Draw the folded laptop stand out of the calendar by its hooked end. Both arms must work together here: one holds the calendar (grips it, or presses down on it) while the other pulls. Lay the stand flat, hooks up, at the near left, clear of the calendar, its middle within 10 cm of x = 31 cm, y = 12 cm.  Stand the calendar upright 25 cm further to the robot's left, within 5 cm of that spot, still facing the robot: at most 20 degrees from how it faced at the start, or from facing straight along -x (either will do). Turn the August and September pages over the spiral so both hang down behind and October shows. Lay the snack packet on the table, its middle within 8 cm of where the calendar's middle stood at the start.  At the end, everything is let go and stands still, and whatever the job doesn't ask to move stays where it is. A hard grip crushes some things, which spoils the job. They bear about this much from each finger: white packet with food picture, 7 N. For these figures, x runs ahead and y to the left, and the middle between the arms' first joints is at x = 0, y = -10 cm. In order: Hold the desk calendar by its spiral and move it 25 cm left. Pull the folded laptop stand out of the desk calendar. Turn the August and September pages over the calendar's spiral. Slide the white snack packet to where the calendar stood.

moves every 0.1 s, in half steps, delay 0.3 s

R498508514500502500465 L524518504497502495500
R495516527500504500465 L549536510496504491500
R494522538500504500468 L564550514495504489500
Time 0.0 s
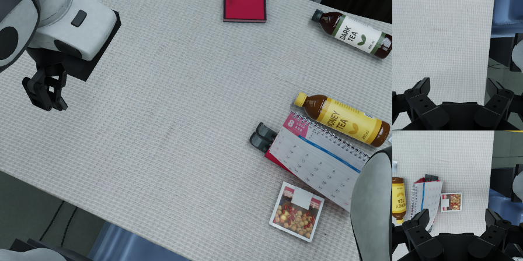C569 R568643274498600497460497408085e521557168 L453643324498600498459497409085e406558217

R495512527500502500478 L541532512497502493500
R496510524502502499487 L539524508496502491500
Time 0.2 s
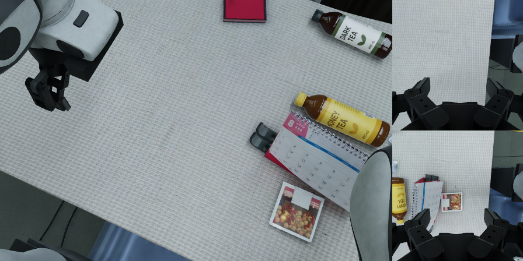C569 R567644275498600497459497409077e521556169 L456645325500600497458497409085e407557219

R493512528502504499500 L549530510495504489500
R493520536500506500500 L564548514493504490500
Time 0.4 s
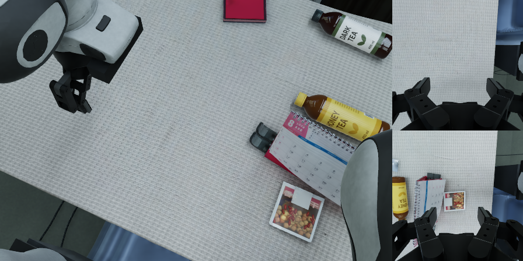C569 R567646279498600497458497409058e523555172 L462650326503600495457497410085e408554225

R496516529 L543534513495502494500
R497512526 L541524512496502491500
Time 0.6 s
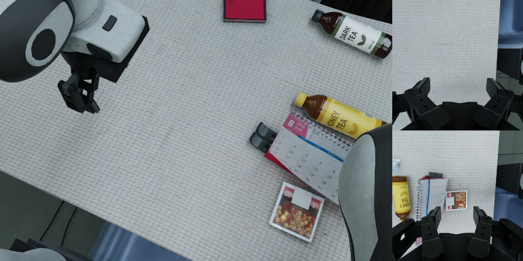C569 R567647280499600498457498410050e523554174 L465652326507600494456498410085e409553228

R493514528502504499500 L547528511497504488500
R493518536 L561548513495504489500
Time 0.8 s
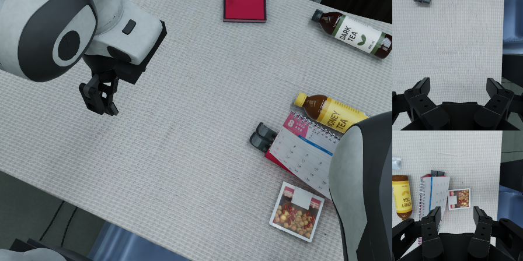C569 R566649284498600498455497411050e525553177 L471658328509599491455497411085e412551234

R495514527 L544536510495502494500
R497512526500504500500 L541524512496502491500
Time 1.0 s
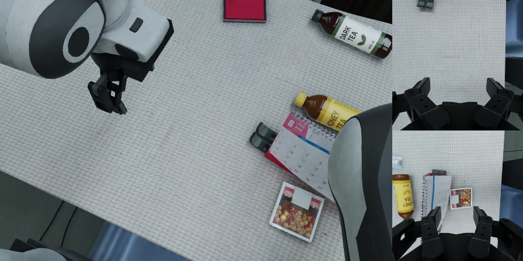C569 R566650286498600498455497411050e526552180 L475659329513599490454497411085e414550239

R496514529 L547528511495504489500
R493520536502504499500 L561546513495504489500
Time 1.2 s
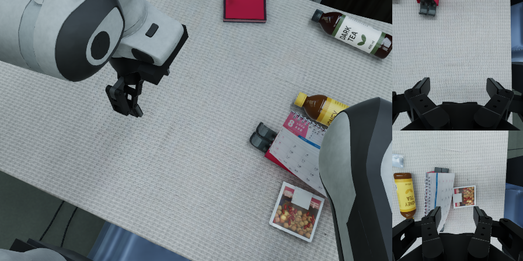C569 R565652289499600498454498411050e527551183 L481665330515598488453497412085e417549244

R495514527 L545536512497504493500
R496510524500504500500 L541526512496504491500
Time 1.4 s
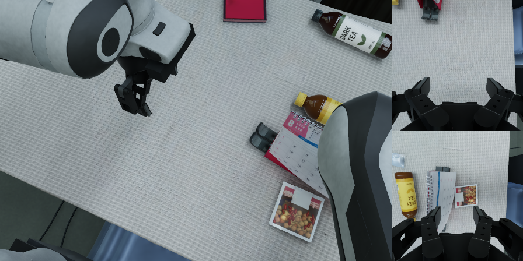C569 R565653291499600498452498412050e528551186 L485666331519597487452497412085e420549249

R494512529 L546528509495502489500
R494520538500504500500 L561546513494504487500
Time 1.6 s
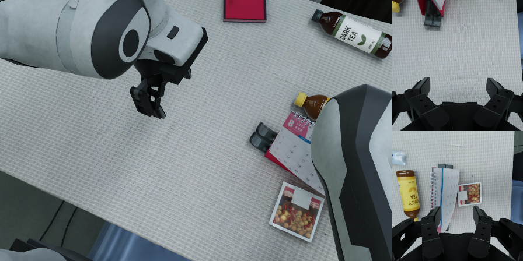C569 R564655295499600499451499413050e529550189 L491672332521597485450497413085e423549254

R495516527 L547536511497504493500
R496512524502504499500 L543528511497502493500
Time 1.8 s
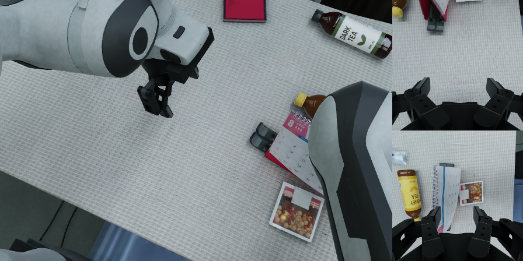C569 R564656297499600499450499413050e530550191 L494674332524596483449498414085e427550258

R496512529 L547528511496502491500
R493522536500504500500 L563546513494504487500
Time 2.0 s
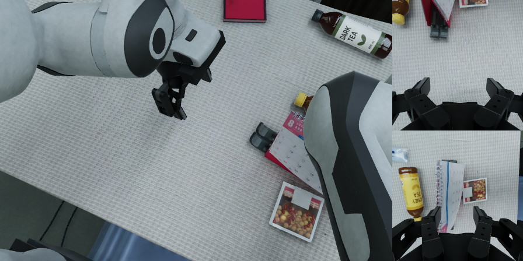C569 R563659300499600499449498414050e531549195 L500679334527594481448498415085e431551264

R497516526 L545538512496504491500
R497512526500504500500 L543530507497502493500
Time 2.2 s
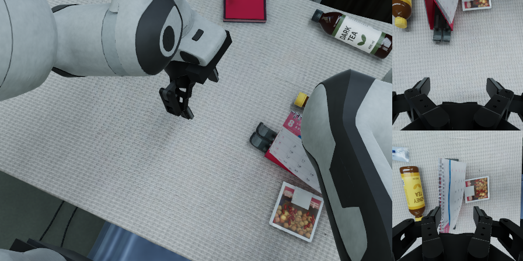C569 R563659302499600500448499415050e532549198 L504681334530593480447498415085e435552267

R496512530501504497500 L546530499497502493500
R493522536501504497500 L556544498496504491500
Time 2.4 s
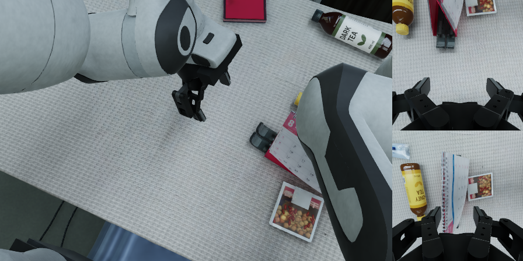C569 R562662306499600499447499415050e533549201 L510686335532592477446498416085e439554272

R497516526 L537534505497502495500
R500504509 L526522499
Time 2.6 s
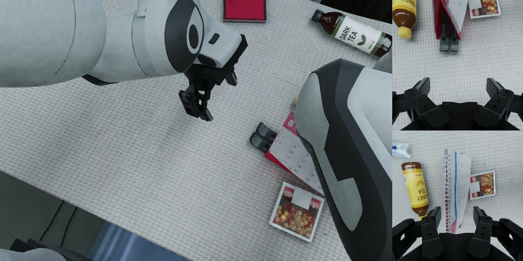C569 R562662308499600500445499416050e534549204 L514688336535591476445499416085e442556275

R503496501 L524518489
L527526483
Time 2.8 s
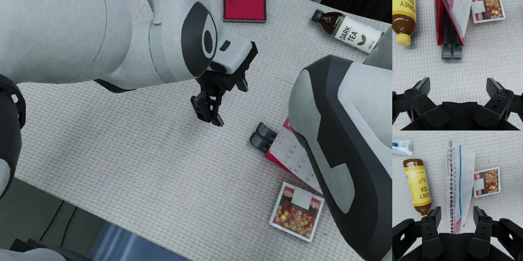C569 R561665311500600500444500417050e535550207 L519693335536590474444499417085e446558279

L524526489
L515516495
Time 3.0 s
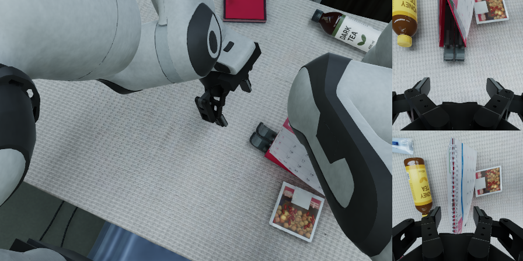C569 R561665312500600500444500417050e535550208 L521695335537589474444499417085e448560280

L514510496
L514512496
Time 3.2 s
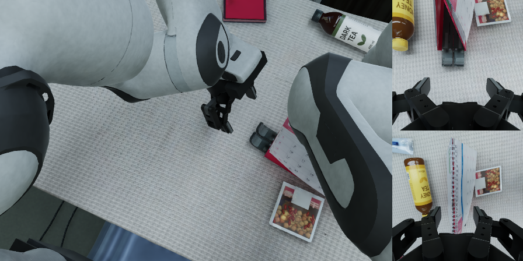C569 R561665312500600500444500417050e535550208 L524698333537589474444499417085e450561281

L514512496
L512512497
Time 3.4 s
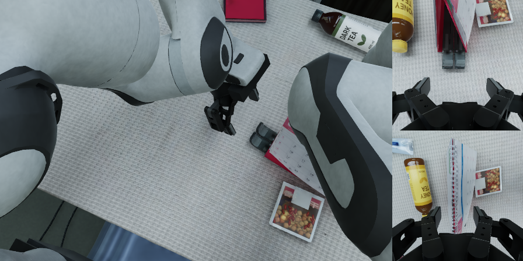C569 R561665312500600500444500417050e535550208 L525699333537589474444499417085e451562282

L511512495
L510508498
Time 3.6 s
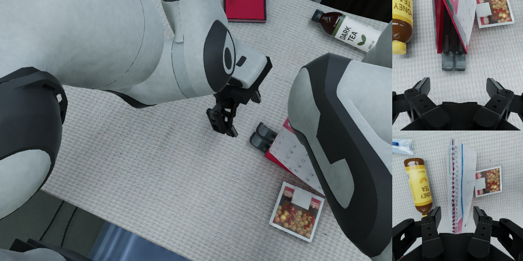C569 R561665312500600500444500417050e535550208 L526700332537589474444499417085e452562282

L506506499
hold
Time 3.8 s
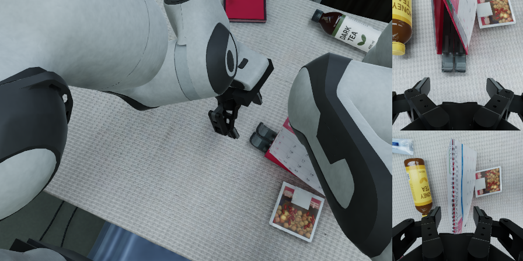C569 R561665312500600500444500417050e535550208 L527701331537589474444499417085e452563283

hold
hold
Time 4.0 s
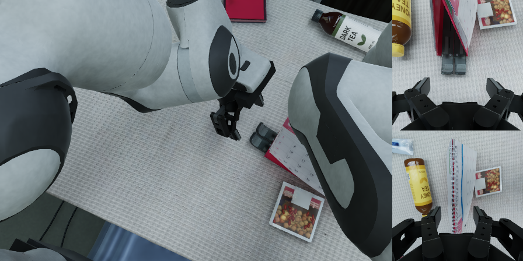C569 R561665312500600500444500417050e535550208 L527701331537589474444499417085e453563283

R506520499500500500488 L514516502501500497489
R515540500500500500488 L527532501501500497489
R516550501501500502491 L529540495500500500492
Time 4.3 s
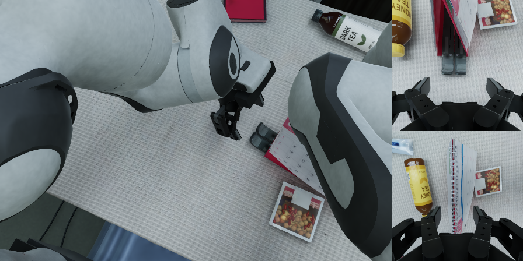C569 R561665312500600500444500417050e535550208 L528701331537589474444499417085e453563283

R511544504 L520532495
R502520504 L510512498
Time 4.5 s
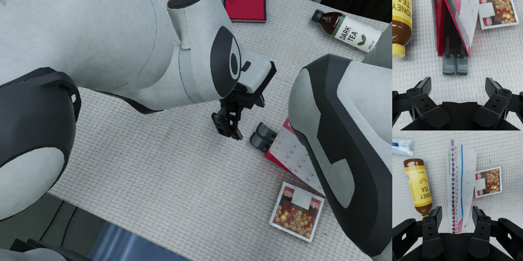C569 R562667312500600500444500417043e536550209 L529703331538589474444500417078e454564284

R498518501 L507512497
R498520501 L508518494
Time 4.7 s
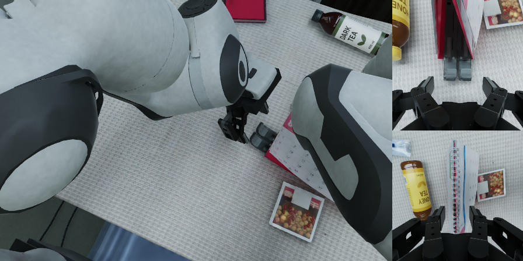C569 R564672312500600499444499417038e537550212 L532708330537589474444499417074e457567286

R498526501 L511522495
R499516503 L506512499
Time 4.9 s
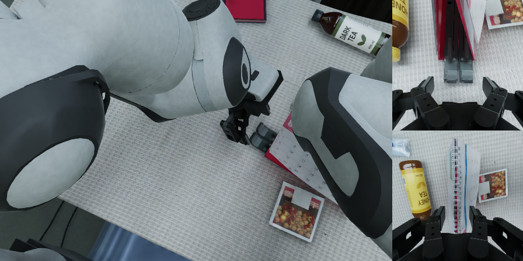C569 R564674312500600500444499417038e538551214 L532709330537589474444499417074e458568287

R499506503 L506506499
L505508497
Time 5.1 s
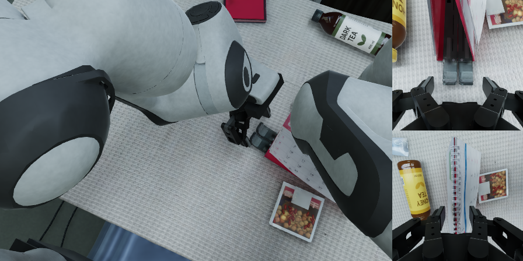C569 R564676312499600500444499417038e538551214 L533711330537589474444499417074e459569288

L506514495
L507516497
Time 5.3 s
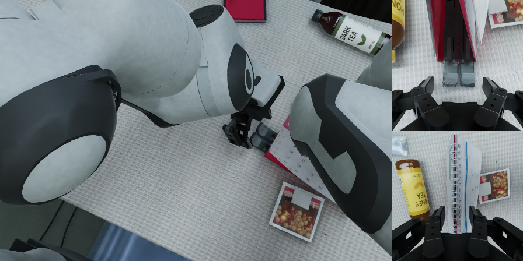C569 R564677312499600500444499417038e539551215 L534712329537589474444499417074e460570288

L505512497
L504504500
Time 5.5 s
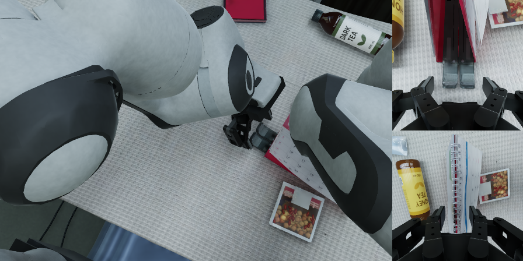C569 R564677312499600500444499417038e539551215 L534713329537589474444499417074e460570289

hold
hold
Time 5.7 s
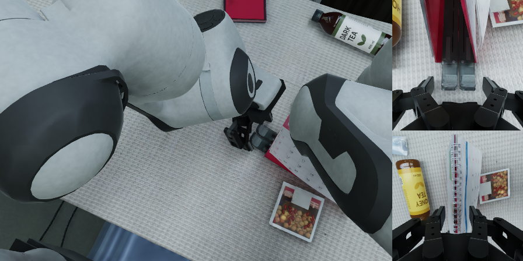C569 R564677312499600500444500417038e539551215 L535714329537589474444499417074e461571289

hold
hold
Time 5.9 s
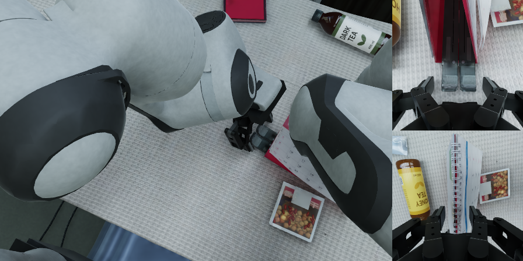C569 R564677312499600500444500417038e539551215 L535715329537589474444500417074e461571290

R500500500500500500462 L501500497500500500460
R500500500500500500462 L501500497500500500460
R500500500500500500465 L499498498500500500460
R500500500500500500475 L498498501500500500460
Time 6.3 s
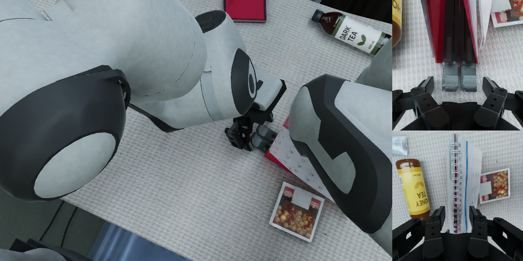C569 R564677312499600500444500417036e539551215 L535715329537589474444500417072e461571289

R500500500500500500484 L498498501500500500460
R500500500500500500487 L500498500500500500460
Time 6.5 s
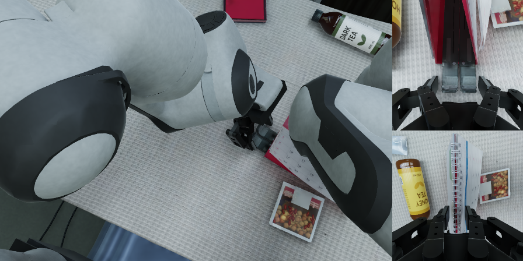C569 R564677312499600500444500417021e539551215 L535715329537589474444500417057e461571289

R500500500500496500487 L481496507500496500460
R500500500500492500487 L462496513500492500460
